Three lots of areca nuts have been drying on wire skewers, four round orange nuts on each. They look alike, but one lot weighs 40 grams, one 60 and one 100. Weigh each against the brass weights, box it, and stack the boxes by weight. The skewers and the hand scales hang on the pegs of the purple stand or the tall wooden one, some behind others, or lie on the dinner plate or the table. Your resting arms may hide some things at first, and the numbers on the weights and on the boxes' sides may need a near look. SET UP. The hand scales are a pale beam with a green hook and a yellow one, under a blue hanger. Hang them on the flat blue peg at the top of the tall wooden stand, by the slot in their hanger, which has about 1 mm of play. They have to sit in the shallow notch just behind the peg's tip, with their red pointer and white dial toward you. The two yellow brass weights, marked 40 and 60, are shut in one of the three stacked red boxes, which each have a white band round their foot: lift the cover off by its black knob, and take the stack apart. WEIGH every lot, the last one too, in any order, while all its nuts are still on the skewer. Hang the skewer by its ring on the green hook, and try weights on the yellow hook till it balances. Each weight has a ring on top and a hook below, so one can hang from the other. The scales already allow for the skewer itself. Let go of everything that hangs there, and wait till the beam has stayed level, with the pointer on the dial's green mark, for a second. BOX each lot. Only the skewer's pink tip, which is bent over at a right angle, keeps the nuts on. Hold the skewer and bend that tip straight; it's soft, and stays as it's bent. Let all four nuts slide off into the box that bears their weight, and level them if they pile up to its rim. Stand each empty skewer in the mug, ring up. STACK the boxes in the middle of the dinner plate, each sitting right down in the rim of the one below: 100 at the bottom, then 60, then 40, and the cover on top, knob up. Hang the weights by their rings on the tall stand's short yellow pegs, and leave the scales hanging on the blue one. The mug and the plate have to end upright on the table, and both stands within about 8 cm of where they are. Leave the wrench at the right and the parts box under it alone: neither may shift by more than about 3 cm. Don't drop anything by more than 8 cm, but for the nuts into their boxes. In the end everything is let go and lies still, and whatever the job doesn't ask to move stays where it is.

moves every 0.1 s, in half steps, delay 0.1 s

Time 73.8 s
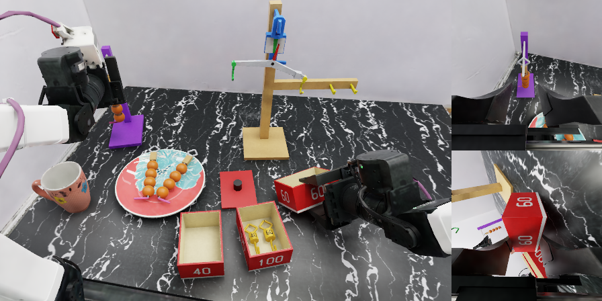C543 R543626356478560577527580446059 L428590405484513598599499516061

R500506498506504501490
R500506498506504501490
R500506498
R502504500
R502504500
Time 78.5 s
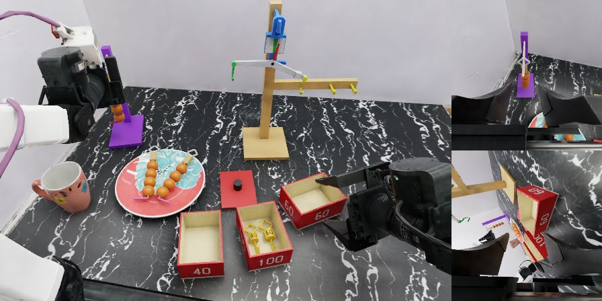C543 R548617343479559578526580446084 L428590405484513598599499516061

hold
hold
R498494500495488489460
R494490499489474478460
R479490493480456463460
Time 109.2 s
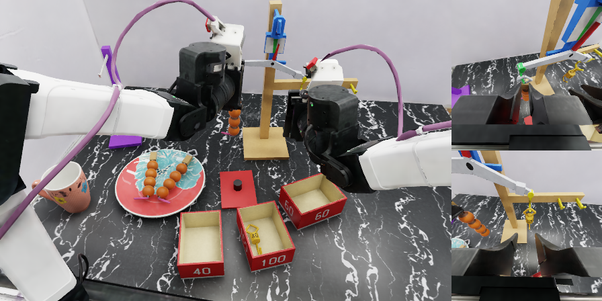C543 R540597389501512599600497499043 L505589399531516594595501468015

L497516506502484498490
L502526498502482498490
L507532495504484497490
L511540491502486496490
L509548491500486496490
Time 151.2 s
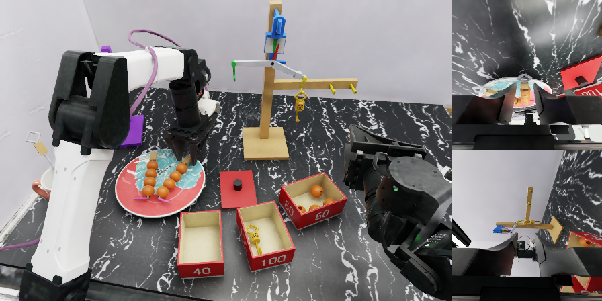C543 R560589359530502595512599494042 L474632386509600500590492458041

hold
hold
L498500498500502500460
L498500498500502500460
L498500500500502500472
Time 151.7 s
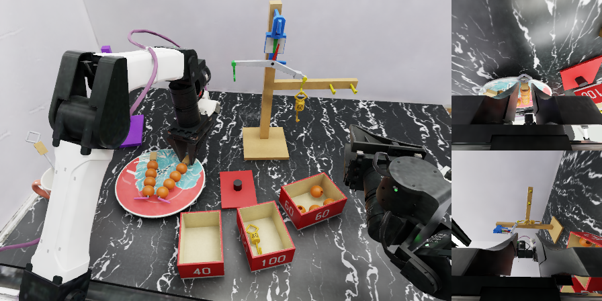C543 R560589359530502595512599494042 L474632385508600500590492458015

L500498500500502500486
L500498500500502500486
L500498500500502500486
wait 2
L500486500
L500474500
L500448500
L501422504
L501406506
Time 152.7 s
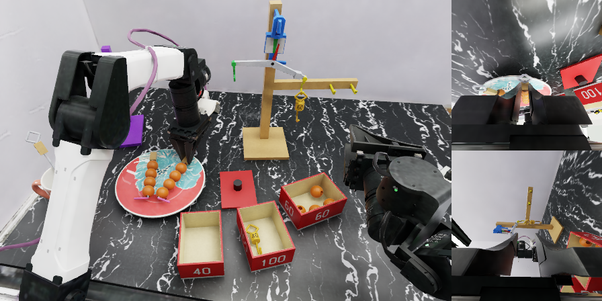C543 R560589359530502595512599494042 L474627387509600502590492458015

L500408498
L496440487
L494468481492500503490
L494488481492500503490
L497494488494500501490
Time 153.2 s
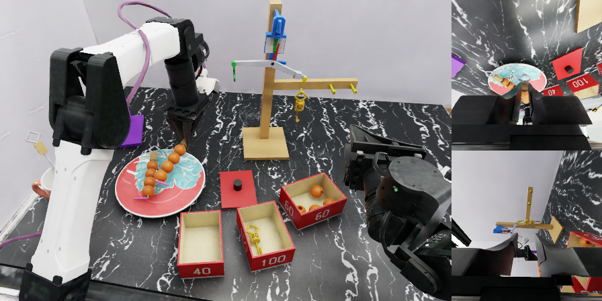C543 R560589359530502595512599494042 L474618387509600502590492458015

L501490494
L500490496
L500490498
L502492500
L502494500
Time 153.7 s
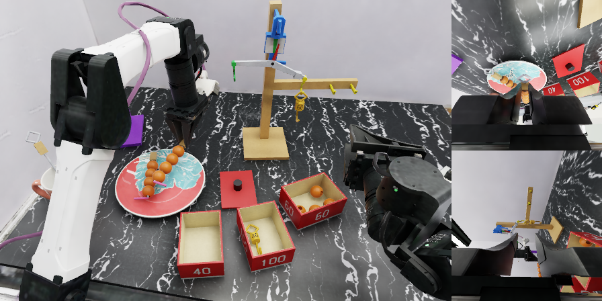C543 R560589359530502595512599494042 L474617386509600501590492458015

hold
hold
hold
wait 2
L509488495515498494490
L513474490530498490490
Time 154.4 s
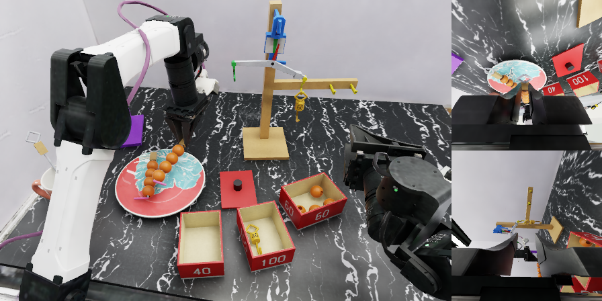C543 R560589359530502595512599494042 L474617386509600500590492458015

L519452480551496482490
L530416488574492473490
L538396503591490465490
L540396517597486464490
L542408531597484464490
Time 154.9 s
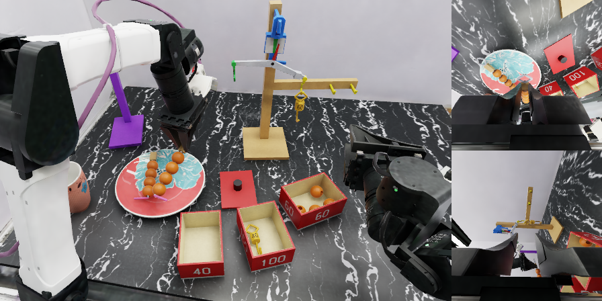C543 R560589359530502595512599494042 L477608375523592533589494455015

L544416538593482465490
L550414551593482465490
L555402559595482461490
L560392570600480460490
L559384576600480458490
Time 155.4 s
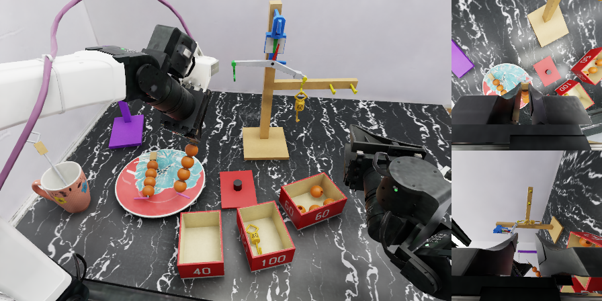C543 R560589359530502595512599494042 L487601376534565568589500455015

L561374578602478456490
L559364578603478452490
L551366573594478455490
L542372568588480458490
L532402564567482466490
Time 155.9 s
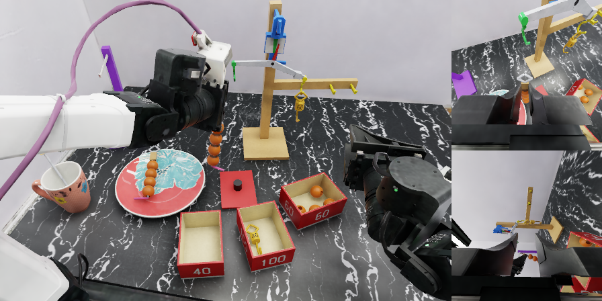C543 R560589359530502595512599494042 L499591386539527588591502459015

L523438557547484476490
L507452541533486480490
L499450526526488483490
L494440515524490483490
L490438513524490483490
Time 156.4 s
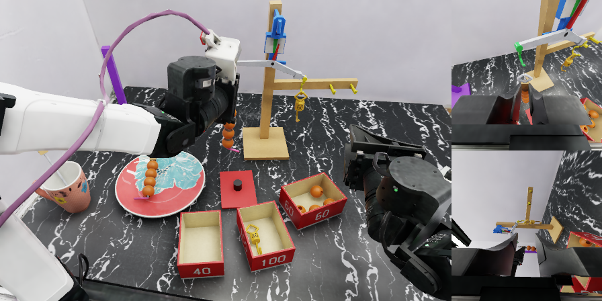C543 R560589359530502595512599494042 L503591392537515592593503462015

L491442511522492485490
L491446509522492487490
L493450507520494488490
L493458505515494490490
L496468501511498489490
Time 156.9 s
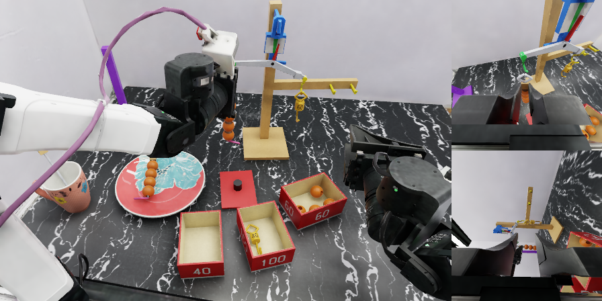C543 R560589359530502595512599494042 L502587393534509593594502465015

L498476500509498493490
L500484498507500495490
L500488498
L500494496
hold
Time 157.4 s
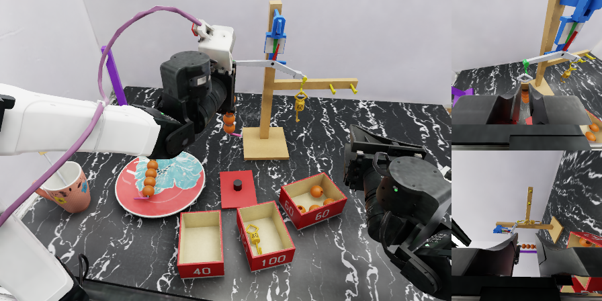C543 R560589359530502595512599494042 L502583394534503594594500466015

L500504498
L502506498
L502506500
L502508500
L502506500
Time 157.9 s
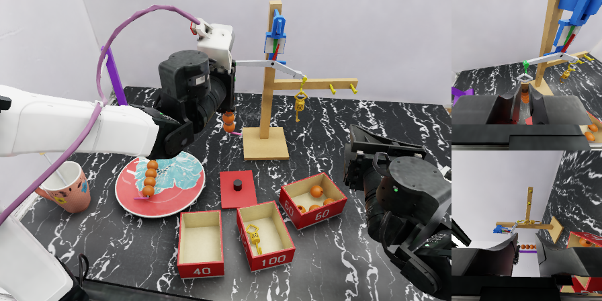C543 R560589359530502595512599494042 L502583394534503594594500466015

L502506500
L500506500
L500506500
L503510504
L507514509496500501490
L510516513
L514520518
L514516516
L512506514
L509492511
L509488511
